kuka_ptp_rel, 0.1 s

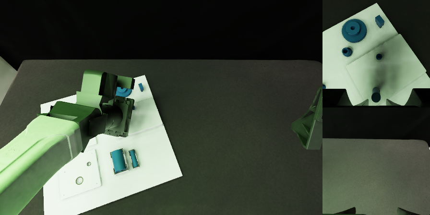R joints 0 73 72 -42 0 0, 336 -253 232, 73 -1 -68, -1 -100 1, 74. L joints -11 106 73 -27 1 0, 404 165 57, 48 -11 -87, -21 -98 1, 31. Camera 201 32 567, 47 3 -88, 1 -100 -2

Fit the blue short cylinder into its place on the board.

L: PTP_REL {A1 0.02, A2 0.27, A3 0.04, A4 0.28, A5 0.02, A6 0.03}
L: GRIP(31.0)
